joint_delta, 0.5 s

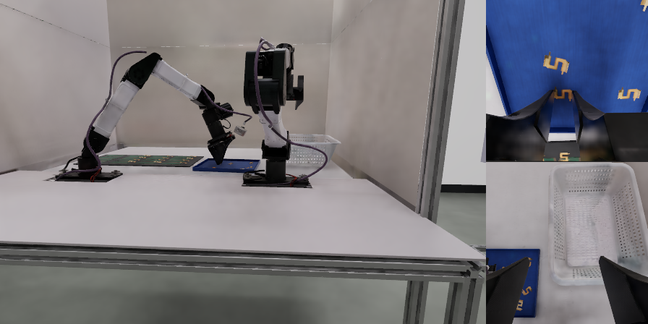R joints -11 34 47 -38 -6 -2, 233 -332 236, 90 -7 -43, -8 -100 0, 94. L joints -57 123 93 -40 14 35, 235 -93 22, -3 -41 -91, -100 7 1, 27. Camera -890 -273 226, 98 8 -18, 8 -100 0

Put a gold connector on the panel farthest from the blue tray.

R500500500500500500499 L499486535451500499493
